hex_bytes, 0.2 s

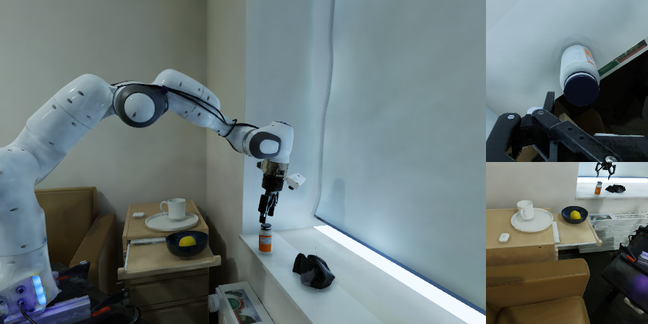R 81 347 1022, -15 99 4, -39 -3 -92, 85. Camera 547, 0 13 99, 100 1 0

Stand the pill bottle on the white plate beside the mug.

7F78017FE7FF7FE80A01A
